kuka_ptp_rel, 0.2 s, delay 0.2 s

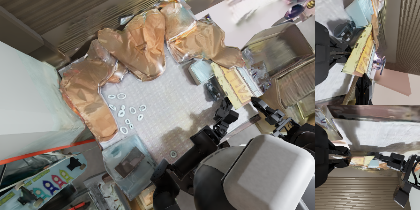R joints 71 -24 -20 -106 68 -17 -37, 151 -387 70, 94 14 -30, 30 4 95, 6. L joints -15 7 -83 -89 23 17 24, 217 -299 28, 45 -79 -43, -86 -50 1, 0. Camera 303 114 1021, 9 -5 -99, -52 -85 -1

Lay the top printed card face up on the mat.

R: PTP_REL {A1 0.38, A2 0.09, A3 -0.01, A4 0.14, A5 0.17, A6 0.00, A7 -0.63}
R: GRIP(0.0)
L: PTP_REL {A1 -0.07, A2 -0.02, A3 0.01, A4 -0.04, A5 0.02, A6 0.12, A7 -0.04}
